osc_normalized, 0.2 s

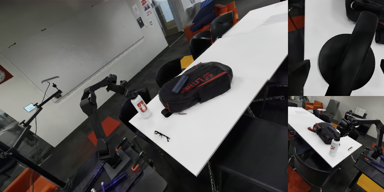R 406 263 247, 50 -6 -86, -12 -99 0, 86. Camera 69 -692 690, 36 82 -45, 67 -56 -48

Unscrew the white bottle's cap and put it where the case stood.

[0.027, -0.011, -0.033, -0.010, 0.039, -0.057, -1.00]
